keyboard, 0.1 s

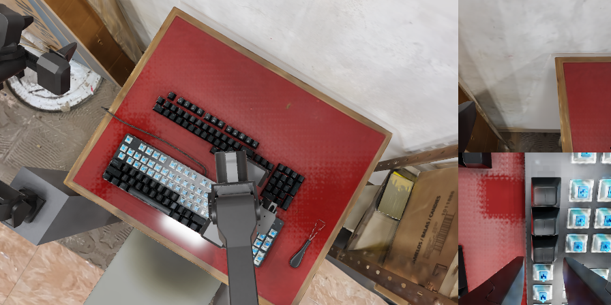R 8 831 -23, 0 100 5, -51 4 -86, 23. L -310 600 265, 39 63 67, 86 2 -52, 86. Camera 890, 0 99 10, 100 0 0

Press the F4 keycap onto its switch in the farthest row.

R> d22 r21 s5
